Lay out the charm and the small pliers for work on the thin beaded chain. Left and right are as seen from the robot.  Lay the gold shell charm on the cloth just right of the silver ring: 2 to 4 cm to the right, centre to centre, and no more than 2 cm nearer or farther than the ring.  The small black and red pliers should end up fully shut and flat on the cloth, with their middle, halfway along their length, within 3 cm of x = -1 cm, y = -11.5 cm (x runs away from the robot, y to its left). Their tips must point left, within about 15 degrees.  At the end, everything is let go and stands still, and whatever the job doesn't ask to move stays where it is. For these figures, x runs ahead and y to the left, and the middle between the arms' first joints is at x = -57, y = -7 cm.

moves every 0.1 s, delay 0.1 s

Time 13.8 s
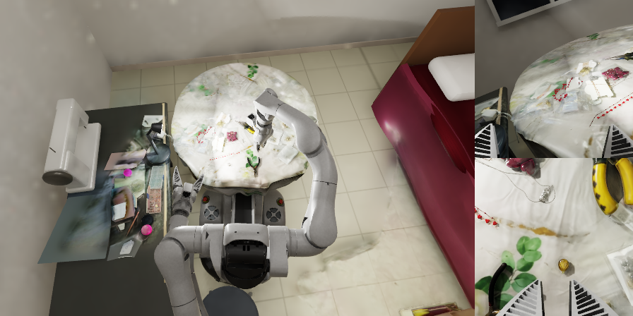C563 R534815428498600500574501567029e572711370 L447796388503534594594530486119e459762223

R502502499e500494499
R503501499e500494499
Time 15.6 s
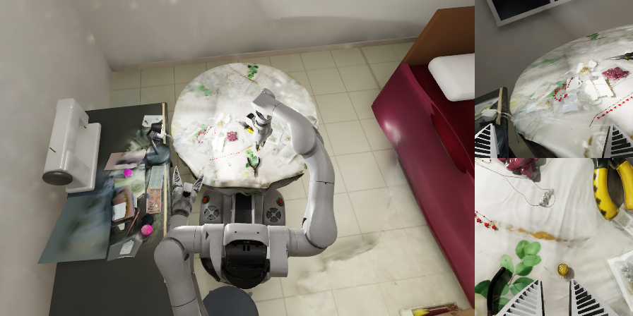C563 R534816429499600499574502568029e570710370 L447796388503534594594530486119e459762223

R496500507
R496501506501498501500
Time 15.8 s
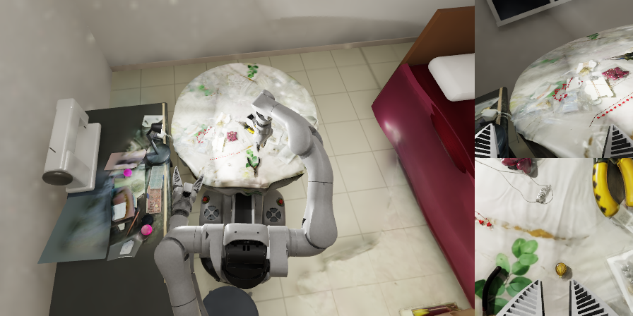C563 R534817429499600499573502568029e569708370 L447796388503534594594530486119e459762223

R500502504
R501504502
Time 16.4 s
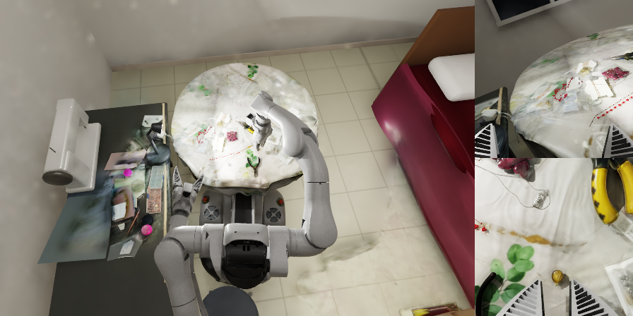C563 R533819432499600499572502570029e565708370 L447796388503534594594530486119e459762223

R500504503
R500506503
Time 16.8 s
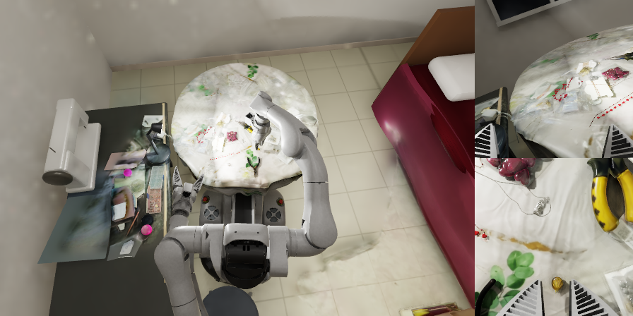C563 R533819433498600500571502570029e565709370 L447796388503534594594530486119e459762223

R502507500
R502508500e496500500
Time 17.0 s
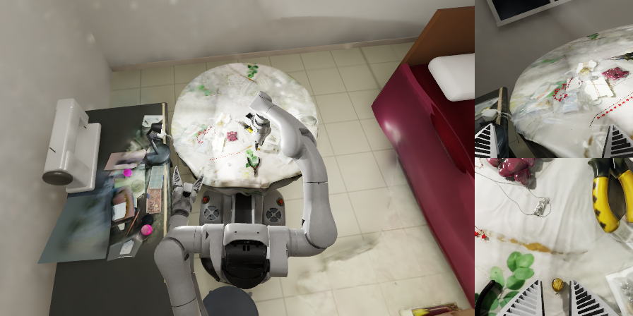C563 R533820433498600499571502570029e564710370 L447796388503534594594530486119e459762223

R502506501e496498499
R497502501
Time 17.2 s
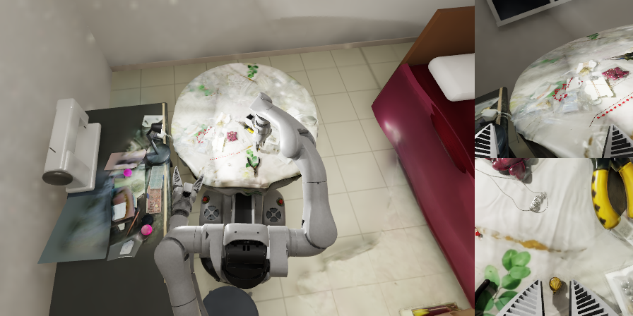C563 R534822433499600499572501570029e564710370 L447796388503534594594530486119e459762223

R498502500
R500503500
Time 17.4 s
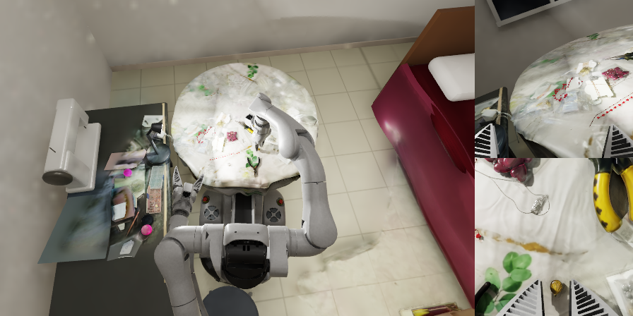C563 R533822433499600499571501570029e563709370 L447796388503534594594530486119e459762223

R501504499
R501505499
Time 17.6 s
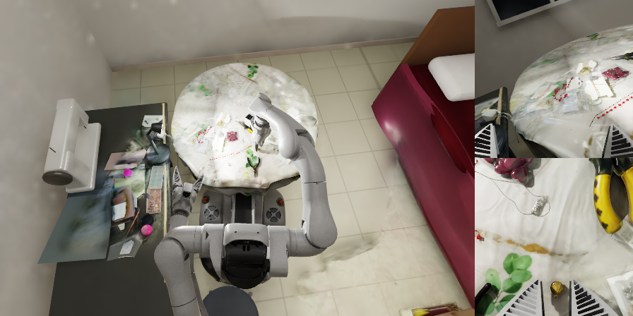C563 R533822433499600500571501570029e563710370 L447796388503534594594530486119e459762223

R501506499
R501506499
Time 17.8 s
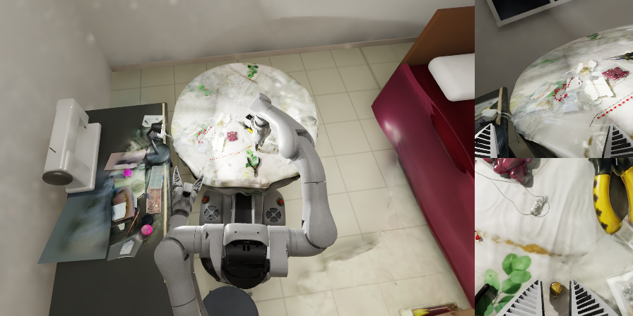C563 R533823433499600500571501570029e563710370 L447796388503534594594530486119e459762223

R501506499
R501506499
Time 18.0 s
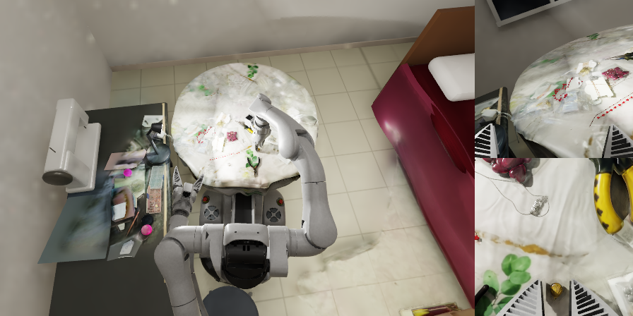C563 R533823433498600500571501570029e563710370 L447796388503534594594530486119e459762223

R501506499
R501506499
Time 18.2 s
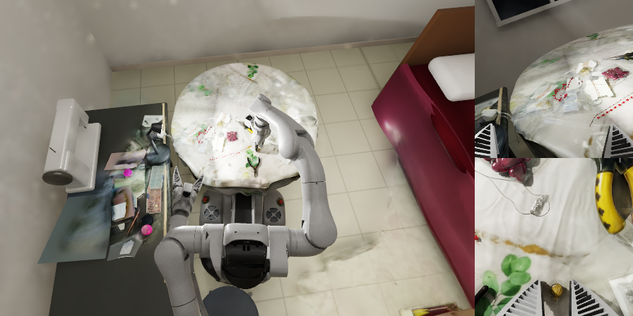C563 R533824433499600500571501570029e563711370 L447796388503534594594530486119e459762223

R501505499
R501505499
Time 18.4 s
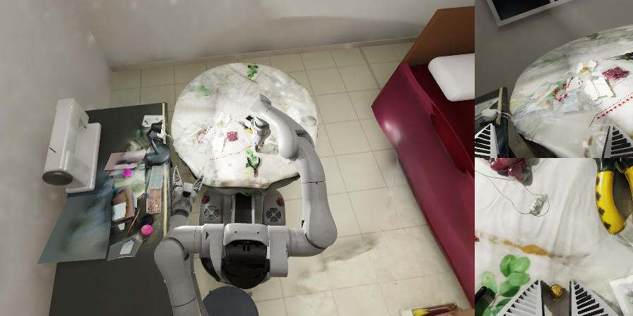C563 R533825433499600500571501570029e563711370 L447796388503534594594530486119e459762223

R500500500
hold
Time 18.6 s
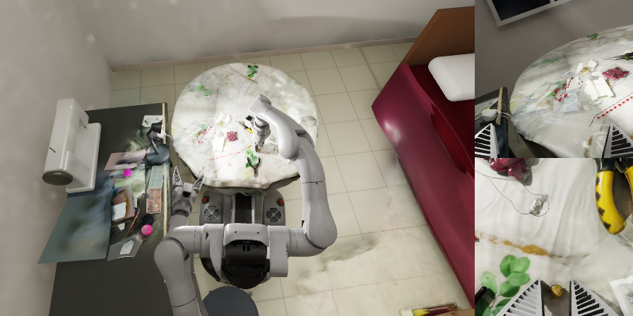C563 R533825433498600500571501570029e563711370 L447796388503534594594530486119e459762223

hold
R502502499
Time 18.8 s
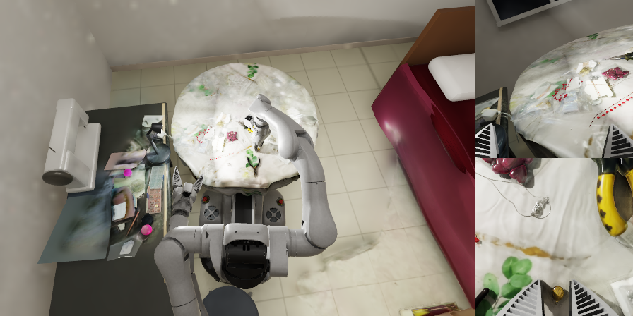C563 R532824433498600500571502570029e563711370 L447796388503534594594530486119e459762223

R503502499
R502502499
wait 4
R501500500500500500492
R501500500500500500492
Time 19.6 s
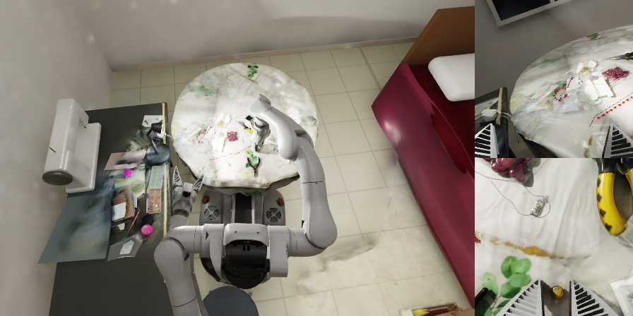C563 R533825433498600500571501570028e563711370 L447796388503534594594530486119e459762223

R500500500500500500495
hold
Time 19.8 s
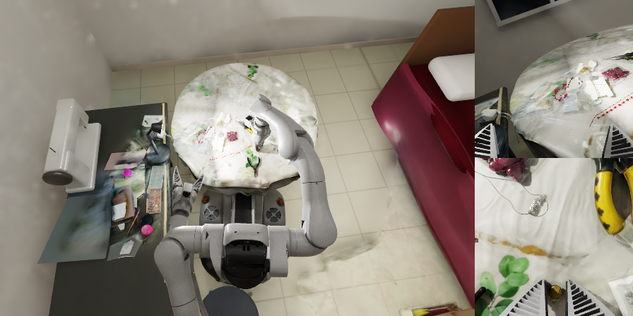C563 R533825434499600500571501570021e563711370 L447796388503534594594530486119e459762223

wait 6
R499500499500500500495
R499500499500500500495
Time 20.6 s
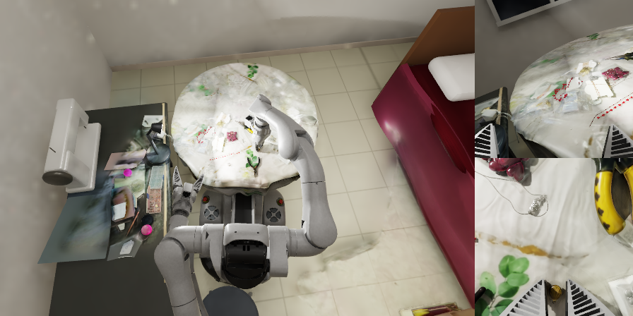C563 R533825434499600500571501570020e563711370 L447796388503534594594530486119e459762223

R499500500500500500495
R500500500500500500495
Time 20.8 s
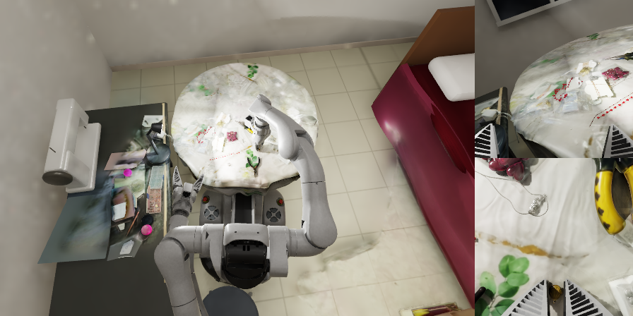C563 R533825434499600500571501570016e563711370 L447796388503534594594530486119e459762223

R500500500500500500495
R500500500500500500495
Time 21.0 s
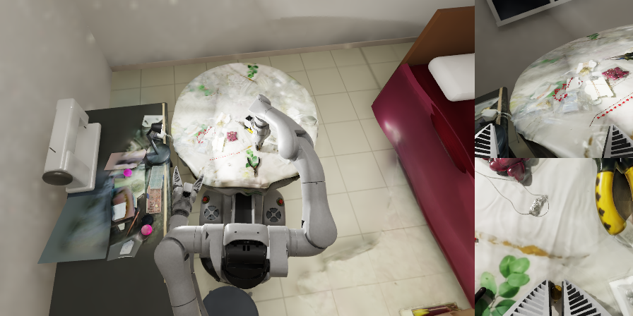C563 R533825433499600500571501570012e563711370 L447796388503534594594530486119e459762223

R500500500500500500495
R500500500500500500495
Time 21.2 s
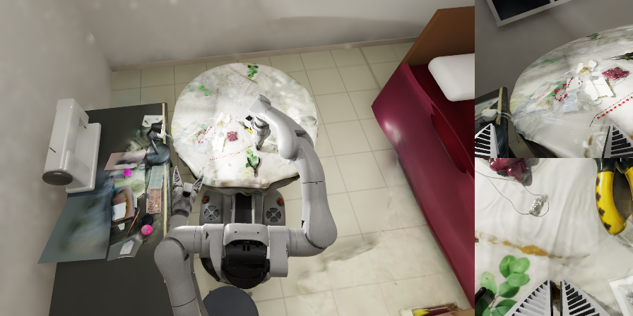C563 R533825433499600500571501570009e563711370 L447796388503534594594530486119e459762223

R500500500500500500495
R500500500500500500495
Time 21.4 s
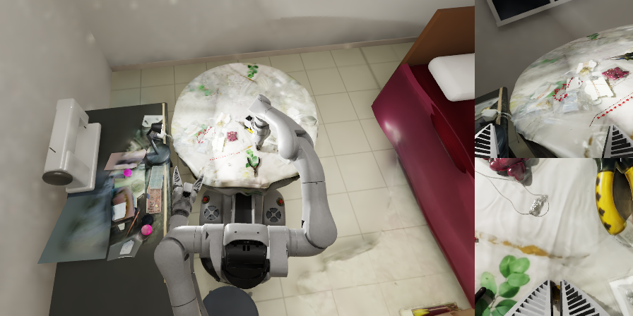C563 R533825433499600500571501570009e563711370 L447796388503534594594530486119e459762223

R499490500500499500508
R499480499500498500500
R494475496501490500500
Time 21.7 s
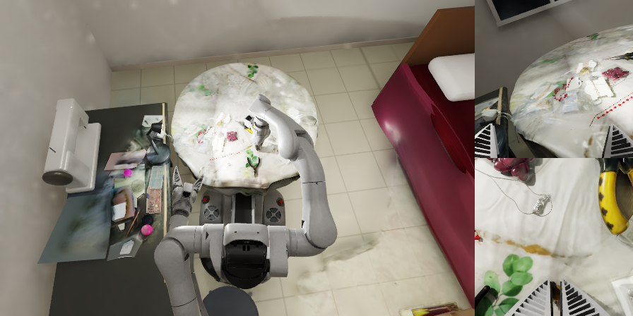C563 R533823433499600499571502571009e563710370 L447796388503534594594530486119e459762223

R488475491501483500500
R479482487500480501500
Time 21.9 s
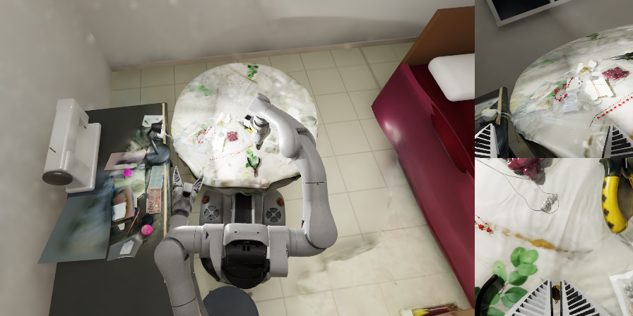C563 R532819431499600499565501576009e563705369 L447796388503534594594530486119e459762223

R476489486501480501500
R474495484501480500500
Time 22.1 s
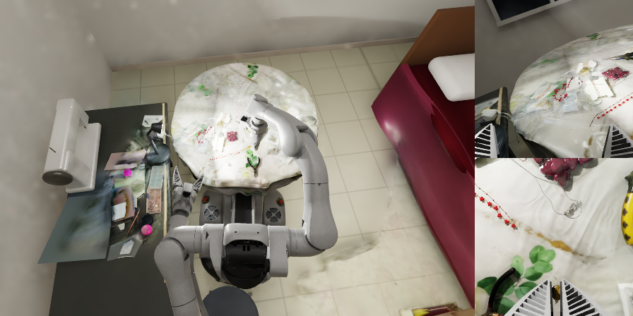C563 R528817428499600499554502584009e563700368 L447796388503534594594530486119e459762223

R475496483501480500500
R474497482500480500500e498492497
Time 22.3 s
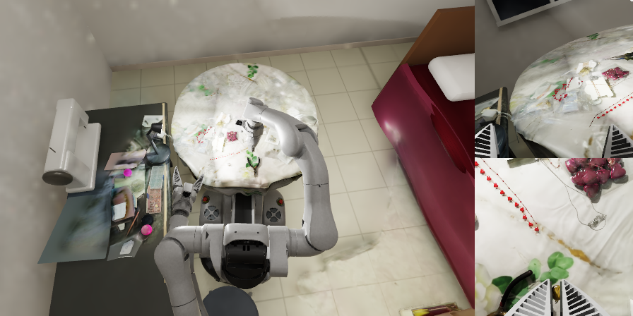C563 R523816425499600499542501591009e562697367 L447796388503534594594530486119e459762223

R474497482500479500500e498495498
R476498482500480501500
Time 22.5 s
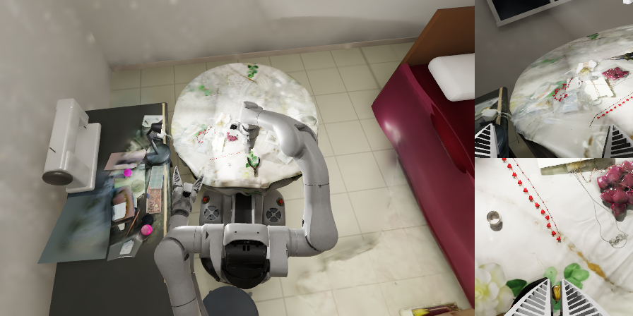C563 R518816422500600499528501596009e562696367 L447796388503534594594530486119e459762223

R476498481500480501500
R475497482500480501500
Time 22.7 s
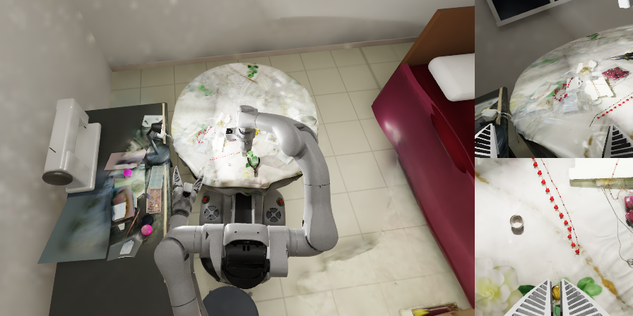C563 R513816419500600499514501599009e561694366 L447796388503534594594530486119e459762223

R474498482500480500500
R477501484500481500500
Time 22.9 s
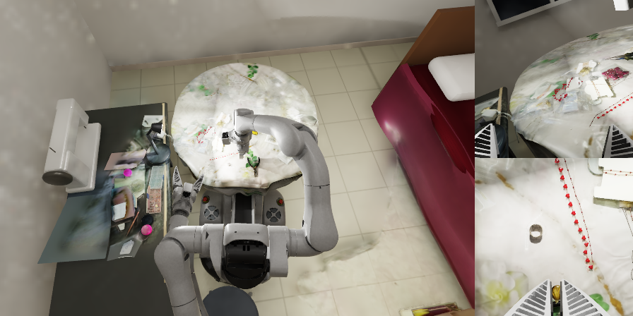C563 R509816416500600498501502600009e560693366 L447796388503534594594530486119e459762223

R480504486500484500500e497505501
R485505488500487500500e500507503
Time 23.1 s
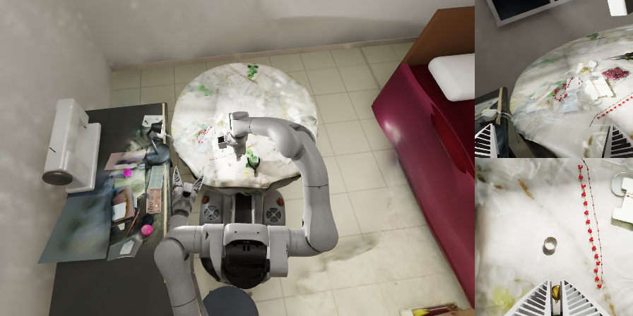C563 R504816413500600499488501599009e558693365 L447796388503534594594530486119e459762223

R492510491499492500500
R496511495500495500500
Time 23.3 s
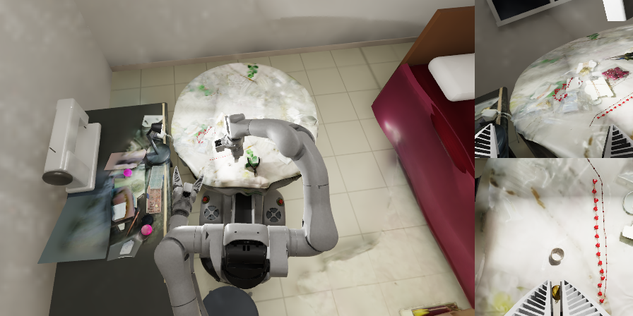C563 R502818411501600499479501598009e558694366 L447796388503534594594530486119e459762223

R496509497500497501500
R497508498500497500500
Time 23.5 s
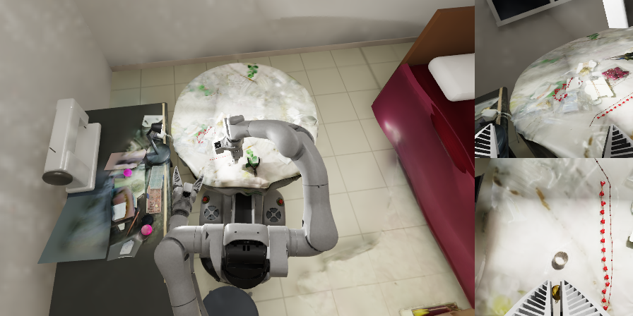C563 R501819411500600499478501597009e558695366 L447796388503534594594530486119e459762223

R498507500
R498506500500498500500e503509503
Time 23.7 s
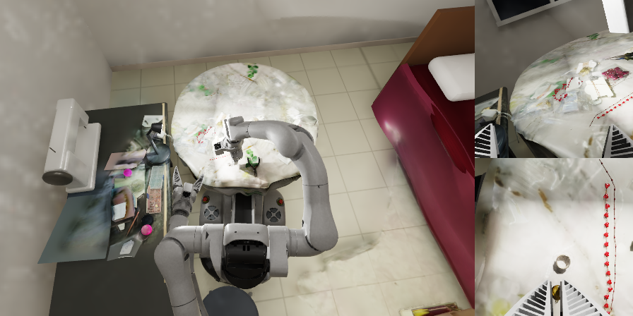C563 R500821410500600499476501597009e558696367 L447796388503534594594530486119e459762223

R499506500e505510504
R499506498499498501500
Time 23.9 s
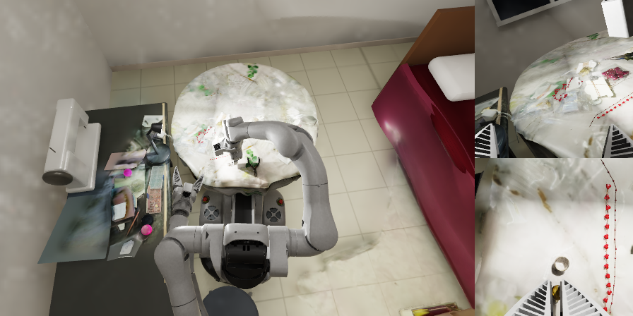C563 R500822411500600499475501597009e558698367 L447796388503534594594530486119e459762223

R500505498
R499502499
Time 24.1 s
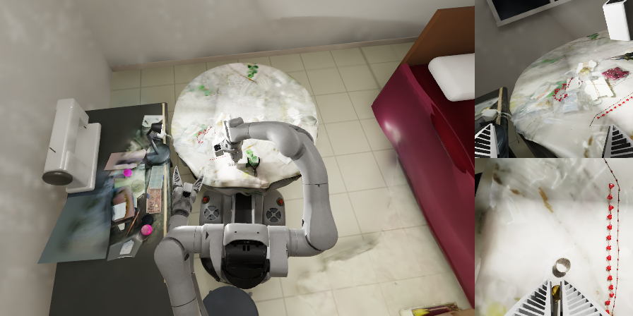C563 R500823410500600499474501597009e558699368 L447796388503534594594530486119e459762223

hold
hold
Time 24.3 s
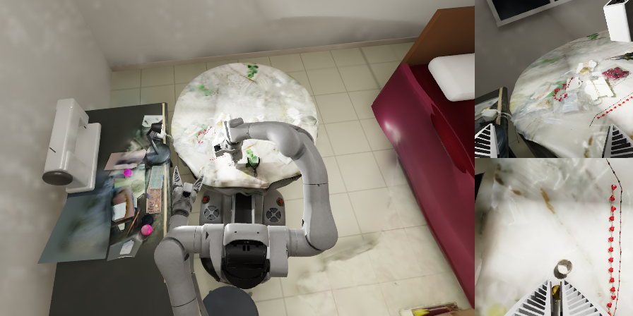C563 R500823410500600498473502596009e559699368 L447796388503534594594530486119e459762223

hold
R500502500
R501505499
R501504500501500499514
R501502500501500499513
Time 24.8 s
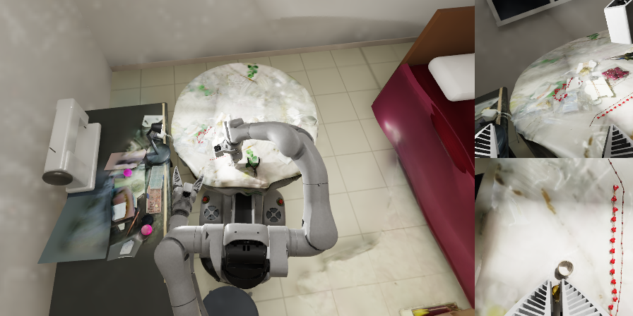C563 R500824410500600498473501596011e559700368 L447796388503534594594530486119e459762223

R501501500500500500508
hold
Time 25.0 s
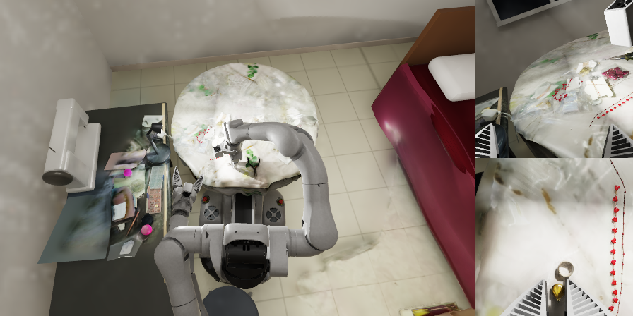C563 R500824410500600499473501596020e559700368 L447796388503534594594530486119e459762223

hold
hold
